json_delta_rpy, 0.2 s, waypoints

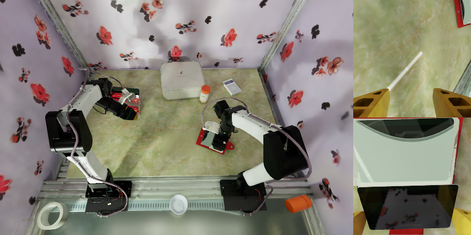R 228 -228 41, 0 0 -100, 92 -40 0, 85. L 311 204 132, -6 -65 -75, -53 -62 58, 41. Camera -113 -2 851, 50 -1 -86, -1 -100 0

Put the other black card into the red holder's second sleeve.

{"right": {"position": {"x": -3.8, "y": -6.3, "z": 0.2}, "rotation": {"roll": 0.0, "pitch": 0.1, "yaw": -0.2}, "grip": 0.86}, "left": {"position": {"x": 0.0, "y": 0.2, "z": 0.2}, "rotation": {"roll": 0.1, "pitch": -0.1, "yaw": 0.0}, "grip": 0.43}}
